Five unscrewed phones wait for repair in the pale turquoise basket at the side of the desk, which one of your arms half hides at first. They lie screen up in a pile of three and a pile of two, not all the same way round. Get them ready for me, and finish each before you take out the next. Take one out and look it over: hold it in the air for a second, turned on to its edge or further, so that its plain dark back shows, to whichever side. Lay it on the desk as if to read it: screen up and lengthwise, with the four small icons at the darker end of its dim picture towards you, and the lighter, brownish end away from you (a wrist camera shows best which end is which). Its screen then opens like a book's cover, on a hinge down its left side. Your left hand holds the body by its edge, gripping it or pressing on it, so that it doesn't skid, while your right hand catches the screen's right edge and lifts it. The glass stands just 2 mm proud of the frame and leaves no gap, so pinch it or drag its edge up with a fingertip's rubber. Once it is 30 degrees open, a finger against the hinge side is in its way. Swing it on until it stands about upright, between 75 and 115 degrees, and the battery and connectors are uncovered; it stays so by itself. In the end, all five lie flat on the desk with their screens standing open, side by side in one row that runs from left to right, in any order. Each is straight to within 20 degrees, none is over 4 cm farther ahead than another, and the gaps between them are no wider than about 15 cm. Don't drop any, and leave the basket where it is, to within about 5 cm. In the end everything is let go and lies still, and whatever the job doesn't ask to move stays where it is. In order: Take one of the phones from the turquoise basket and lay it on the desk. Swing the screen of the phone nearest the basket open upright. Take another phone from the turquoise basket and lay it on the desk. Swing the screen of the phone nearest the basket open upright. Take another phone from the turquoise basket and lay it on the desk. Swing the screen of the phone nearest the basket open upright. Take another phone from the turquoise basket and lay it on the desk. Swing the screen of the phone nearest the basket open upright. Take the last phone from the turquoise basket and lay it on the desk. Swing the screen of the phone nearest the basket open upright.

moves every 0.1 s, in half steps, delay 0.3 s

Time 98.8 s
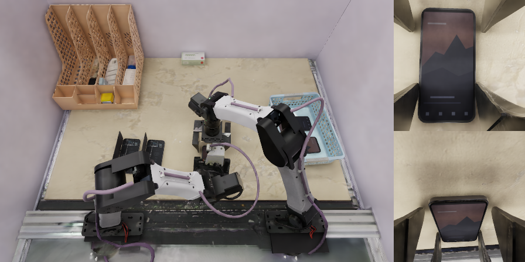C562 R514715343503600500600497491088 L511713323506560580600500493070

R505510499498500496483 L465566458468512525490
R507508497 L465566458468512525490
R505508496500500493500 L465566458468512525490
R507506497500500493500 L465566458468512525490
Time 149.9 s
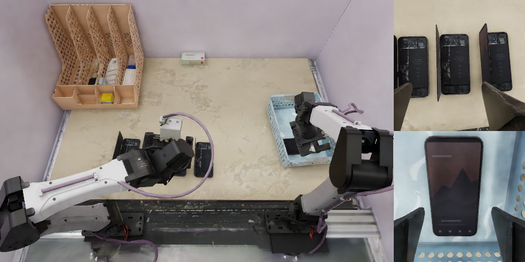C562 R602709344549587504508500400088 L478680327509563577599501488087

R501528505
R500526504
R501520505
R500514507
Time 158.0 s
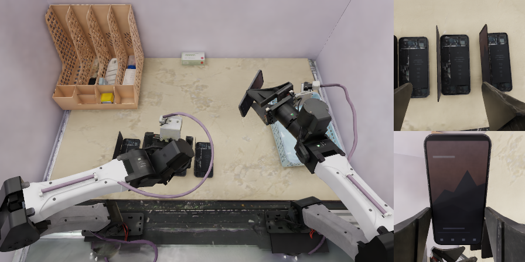C562 R538653355458528586549587495070 L478680327509563578599501488087

R522686415440480372490
R524662423449476392490
R532640444465482420490
R535624463475488440490
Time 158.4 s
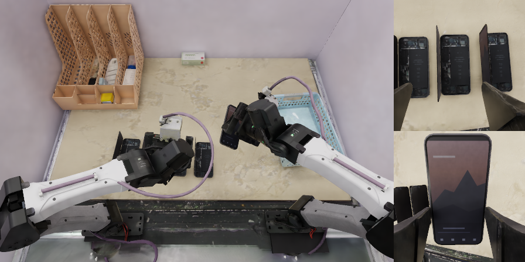C562 R528680340480575563592537486070 L478680327509563578599501488087

R533598480487494459490
R533588488494498471490
R533578492497500477490
R530568493500500481490
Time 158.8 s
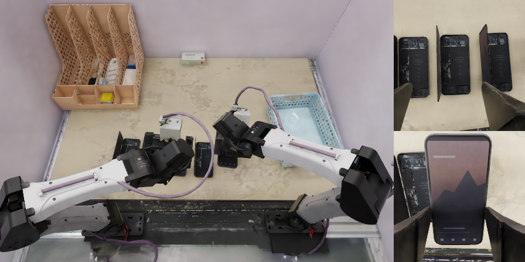C562 R528696334496587549599509491070 L478680327509563578599501488087

R526562495502500482490
R526562495502500482490
R530564493500500481490
R531564491500500481490
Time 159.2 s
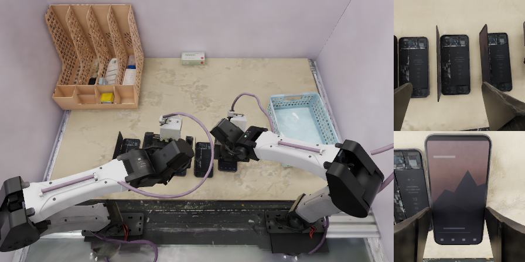C562 R528705333498588547599506492070 L478680327509563578599501488087

R531556491500500481490
R531548491499500483490
R531540491499500483490
R532534489498500480490
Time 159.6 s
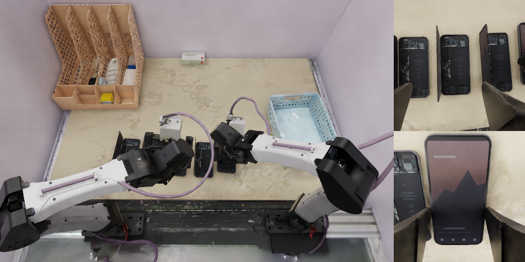C562 R528710334499588548599506492070 L478680327509563578599501488087

R536532487498500480490
R537532485496500479490
R536530487496500479490
R537530485496500479490
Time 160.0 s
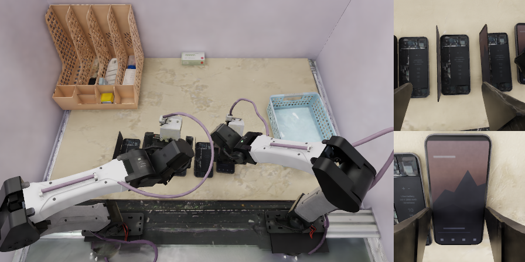C562 R528711334498587549599507492070 L478680327509563578599501488087

R534528486497500482490
R526518488497500486490
R517510492498500492490
R513510489497500493490
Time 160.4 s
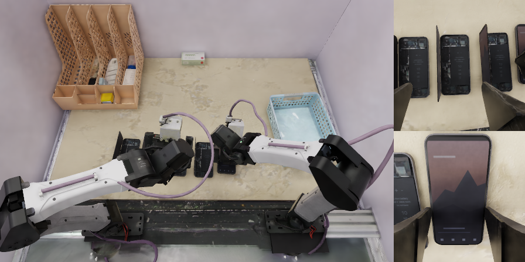C562 R530714334502587549600502492070 L478680327509563578599501488087

R511510490496500495490
R511510490495500497490
R511508490495500497490
R506504494497500498490
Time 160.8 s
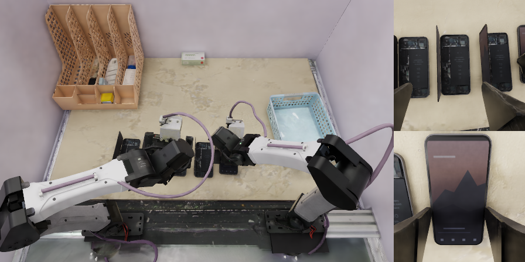C562 R531714334504587550600500492070 L478680327509563578599501488087

R501500498500500500490
R501500498500500500520
R501500498500500500520
R503500499498500499519
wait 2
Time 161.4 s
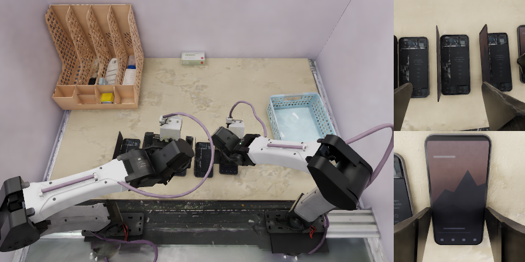C562 R531714334504587550600499492086 L478680327509563578599501488087

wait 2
R495494501501500503500
R492488505
R492480509
R492470514498500503500
R494464536476500504500 L516500500
R492460559456502506500 L532500501
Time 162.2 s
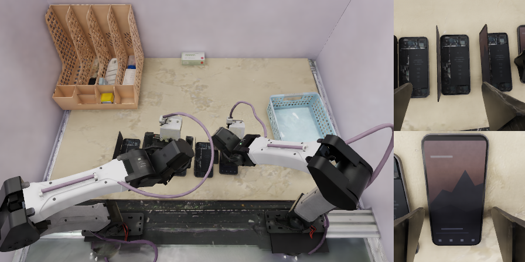C562 R532714334505587550600499492088 L478680327509563578599501488087

R497470578435502507500 L578500503
R505486569420500505500 L613498503
R509498536421494506500 L644504506504494498500
R505498510429492506500 L655510508505492496500
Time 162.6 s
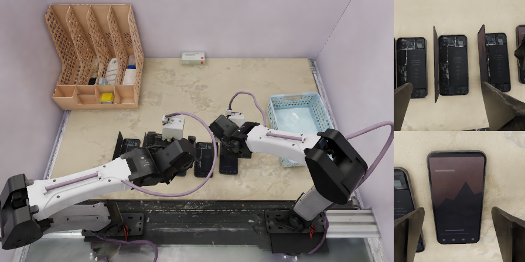C562 R531710341506591541599498490088 L481680327509563577599502488087

R503490480449492506500 L654534509505490496500
R497482475470494507500 L651552510505490496500
R495480474484496507500 L629572508504490498500
R493480484491498506500 L611582507504490498500
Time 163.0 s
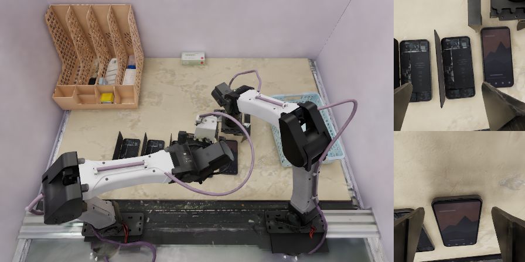C562 R533712353507600506599494489088 L509683328510563577599502486087

R491482495498500508500 L570582508505492496500
R488482500499500509500 L541576509507492493500
R488484504500502507500 L518556509507494493500
R491484506503502507500 L506540509507494493500
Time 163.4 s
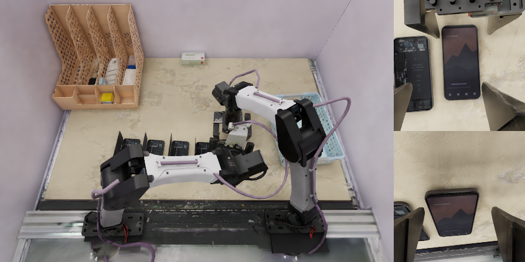C562 R534711350507600499599493492088 L528697328507564577599505488087

R493486507 L500528504506496494500
R497492505 L493520503504496498500
R498492503 L492514502
R498492503 L492510502
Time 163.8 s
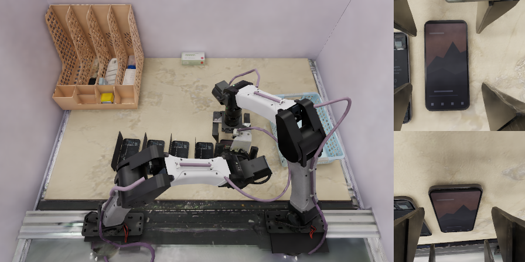C562 R533710350505600498600495492088 L531704329508563578599501489087

R498492503 L490510501
R500494504 L490512501
R501496503 L490512501
L493510500
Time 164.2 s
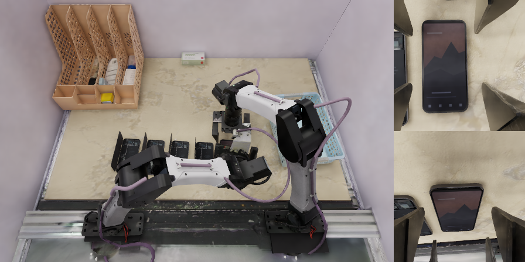C562 R532710350504600498600496492088 L531704329508562578599500489087

L496504500
R501504498
hold
R501504498
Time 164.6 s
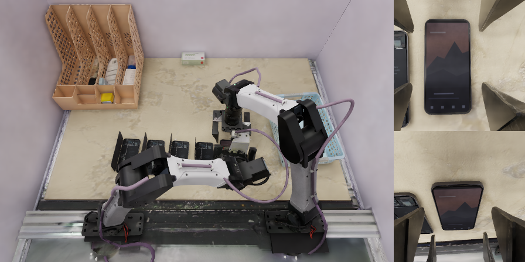C562 R532709350503600499600496492088 L530705330507562579600501491087

R503504499
R503504499
R503504499
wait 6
L502502501501500498500
L502504501502498497500
L503514499
L504518500
L506516501
L505520503
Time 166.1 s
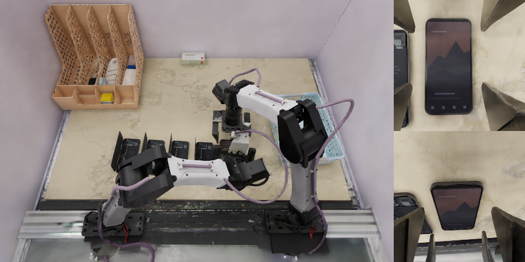C562 R532709350504600499600496492088 L530706329506561579600501491087

L502524504
L501526503
L501522503
L501520503
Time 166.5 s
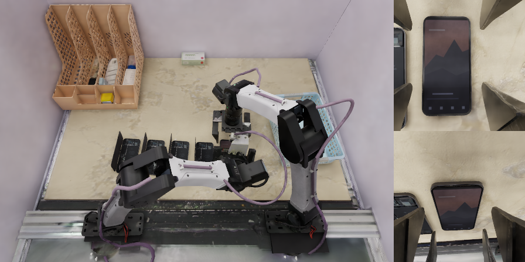C562 R532709350504600499600496492088 L530708329507561579600500491087

L501518503
L501516503
L501514503
L502510504
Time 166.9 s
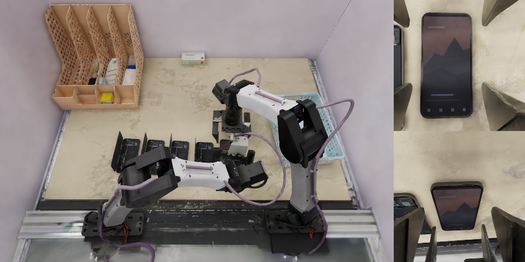C562 R532709350504600499600496492088 L530710329507561579600500491087

L501508503
L501508503
L501508503
L501508503
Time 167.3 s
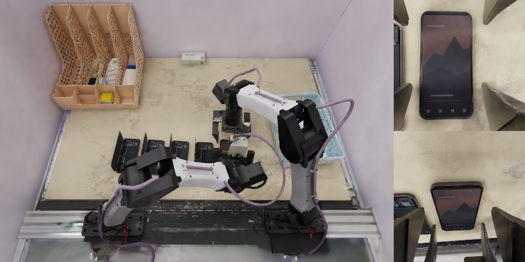C562 R532709350504600499600496492088 L530711329507561579600500491087

L502504501
L502500501
hold
L502496501
hold
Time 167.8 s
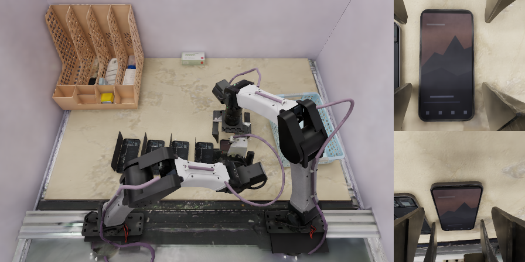C562 R532709350504600499600496492088 L530712329506561579600500492087

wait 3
L490520489490500508500
L480542479483502516500
R500504500 L469566467476504520500
R499506502 L463582456470508526500
R499514502502502501500 L462580458470510526500
R498522503 L464578459470510526500
R499530502 L463576461472510527460
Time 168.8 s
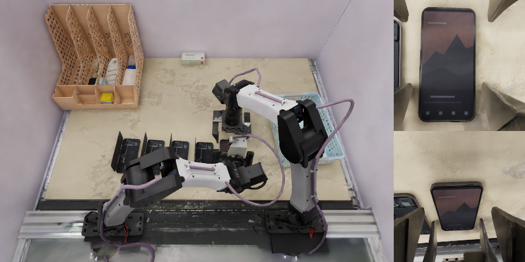C562 R532709350504600499600496492088 L530713329505561579600500493087

R497530505 L464576459472510527460
R497532505 L463576461472510527460
R499534502 L461576460472510527460
R500530500498500499500 L461576460472510527460
